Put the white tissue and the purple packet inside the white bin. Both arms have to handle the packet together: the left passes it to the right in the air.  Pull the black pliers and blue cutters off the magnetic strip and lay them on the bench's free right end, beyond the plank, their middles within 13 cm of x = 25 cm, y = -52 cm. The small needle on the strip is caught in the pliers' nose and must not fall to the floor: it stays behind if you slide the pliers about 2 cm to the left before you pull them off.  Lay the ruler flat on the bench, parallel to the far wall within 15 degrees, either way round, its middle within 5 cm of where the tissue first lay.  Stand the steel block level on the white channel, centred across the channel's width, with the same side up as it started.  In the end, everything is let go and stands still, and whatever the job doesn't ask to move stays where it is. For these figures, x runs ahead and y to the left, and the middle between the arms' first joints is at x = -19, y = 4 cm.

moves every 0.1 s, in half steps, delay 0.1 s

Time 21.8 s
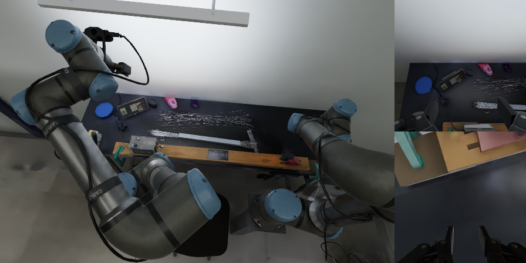C560 R640745380497600504405496530041 L426654400504587549600499493088

R307508539496454496500
R317506522498458496500
R334506506498460498500
R353506492500464498500
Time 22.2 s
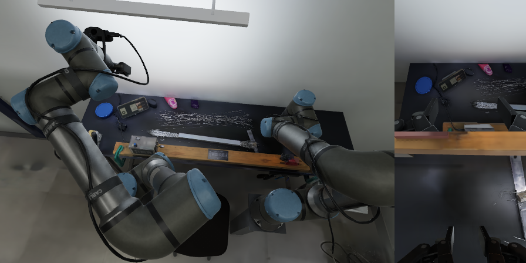C560 R606746387498600501400498502041 L426654400504587549600499493088

R376506486498470498500
R400504484500476496500
R428504485500482498500
R457502488500488498500
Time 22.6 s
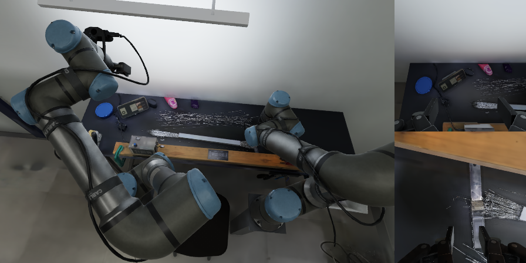C560 R584747385500600500401500484041 L426654400504587549600499493088

R482502496
R496500496
hold
hold
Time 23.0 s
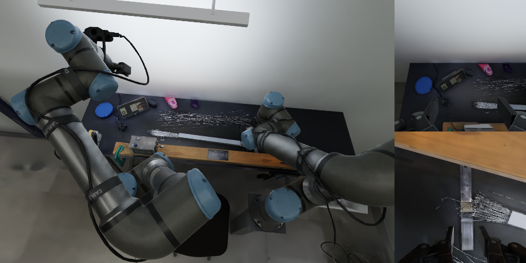C560 R580747384500600500402500480041 L426654400504587549600499493088

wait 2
R505498467500498500500
R513498410500494500500
R519500388500492500500
R513502426
R504502478
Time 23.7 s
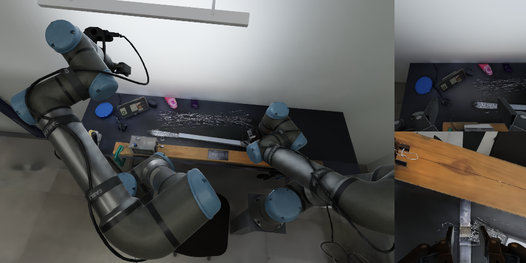C560 R582747371500600500403500477041 L426654400504587549600499493088

hold
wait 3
R493498529
R480498586500504500500
R477500613
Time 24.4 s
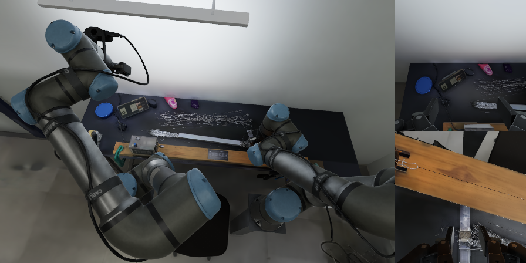C560 R582747372500600500403500477041 L426654400504587549600499493088

R485502576
R496502522
hold
hold
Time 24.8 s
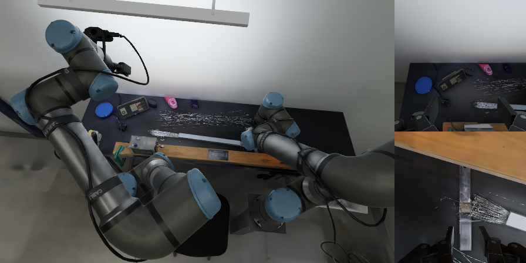C560 R579747384500600500402500478041 L426654400504587549600499493088

hold
R503504490
R504506478
R507508469
R505506471
R507508471
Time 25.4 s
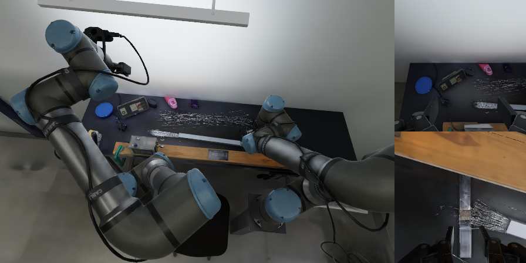C560 R580748380500600500402500478041 L426654400504587549600499493088

R505508469
R507510469
R504506478
R506508477
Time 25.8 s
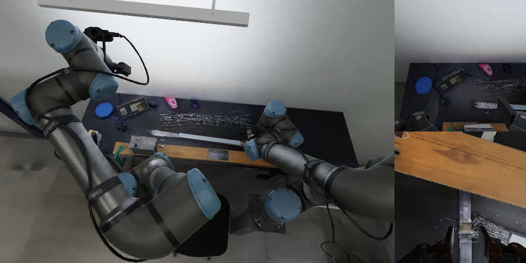C560 R582750375500600500402500478041 L426654400504587549600499493088

R506510475
R506510475
R504510482
R503512486
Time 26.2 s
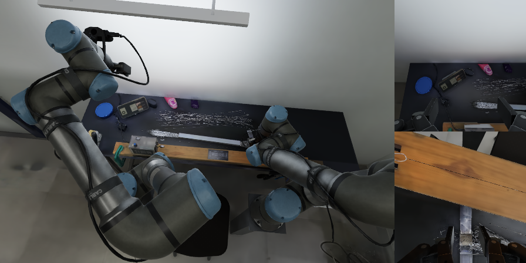C560 R582751371500600500402500478041 L426654400504587549600499493088

R503516490
R500516496
R500516500
R500516500
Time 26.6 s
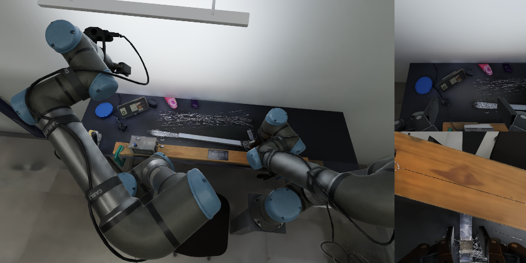C560 R583753369500600500402500478041 L426654400504587549600499493088

R500516500
R500514500
R500510500
R500506500
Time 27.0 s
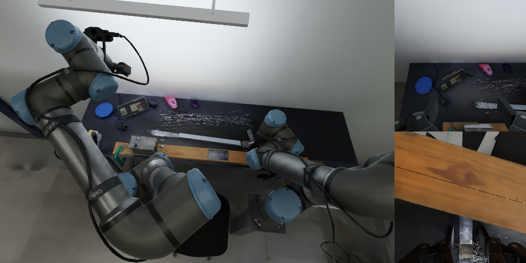C560 R583756369500600500402500478041 L426654400504587549600499493088

hold
hold
R502502498500500500460
R502502498500500500460
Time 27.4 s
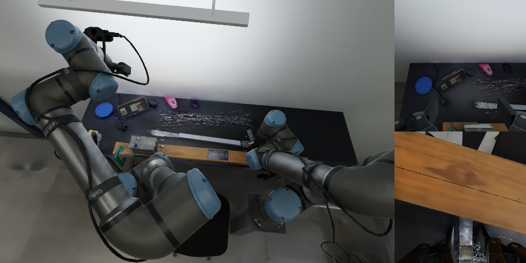C560 R583757369500600500402500478040 L426654400504587549600499493088

R500500500500500500460
R500498500500500500475
R500498502500500500482
R500498502500500500482
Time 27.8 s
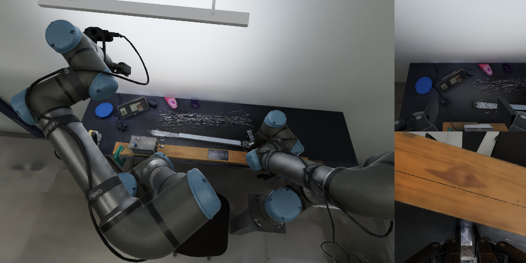C560 R583757369500600500402500478019 L426654400504587549600499493088

R500498500500500500482
hold
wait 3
R500494500
R500490500
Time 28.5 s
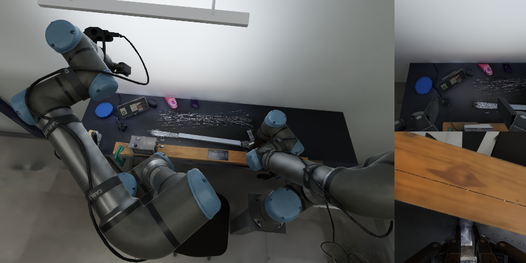C560 R583757369500600500402500478019 L426654400504587549600499493088

R501488510
R500490518
R502492524
R502492522
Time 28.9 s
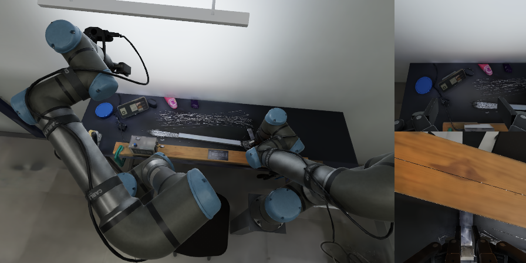C560 R583755371500600500402500478019 L426654400504587549600499493088

R502492522
R502492522
R495462531
R490432541
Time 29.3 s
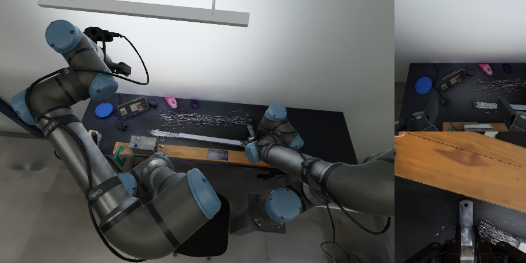C560 R583753375500600500402500478019 L426654400504587549600499493088

R483408550
R483410550
R489444531
R495476515
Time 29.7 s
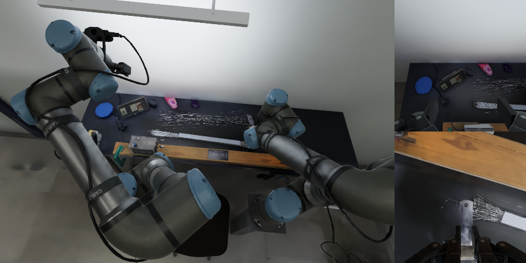C560 R580738383500600500402500478019 L426654400504587549600499493088

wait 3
R498500504500498500490
R493502515502490500490
R485502534506478499490
R477504552510466497490
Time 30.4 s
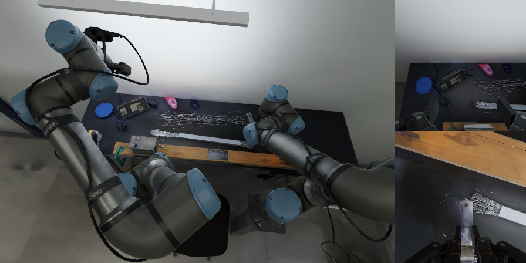C560 R580737386500600501403500475019 L426654400504587549600499493088

R469506569514456495490
R462508580513448493490
R456510587515442492490
R451512593517438490490
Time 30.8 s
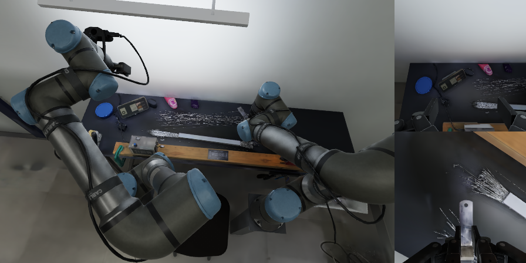C560 R574738398502600509414506449019 L426654400504587549600499493088

R447516596519436488490
R443518598519434486490
R441520594517436486490
R442520588517438484490
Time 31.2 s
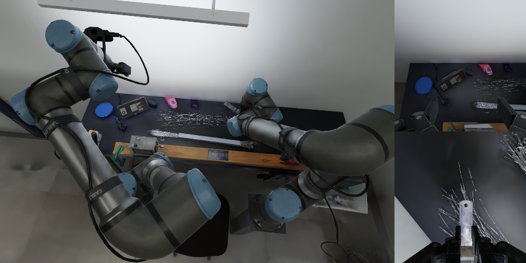C560 R564741415503598521442519421019 L426654400504587549600499493088

R444520582517442484490
R449520571516446482490
R454520563515454485490
R461516550511462487490
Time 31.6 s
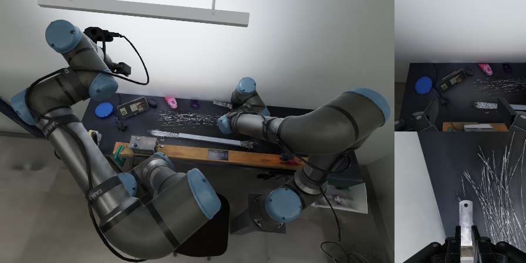C560 R555745429503595532475532408019 L426654400504587549600499493088

R471512537509472491490
R482508522505482493490
R491504509504492496490
R496502502
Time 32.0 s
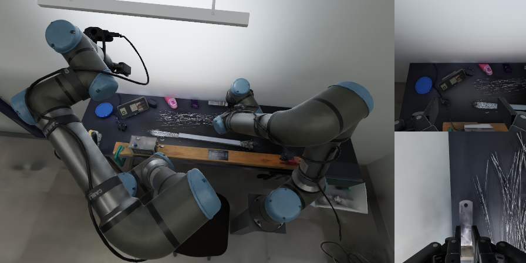C560 R550747435503593537492537408019 L426654400504587549600499493088

hold
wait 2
R501508506
R501516510
R501522512
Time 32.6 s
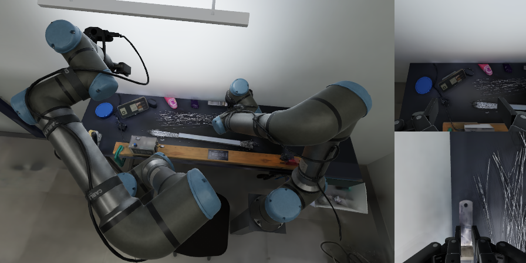C560 R550748436503593537493538408019 L426654400504587549600499493088

R501522508
R500522504
R500522502
R500520500
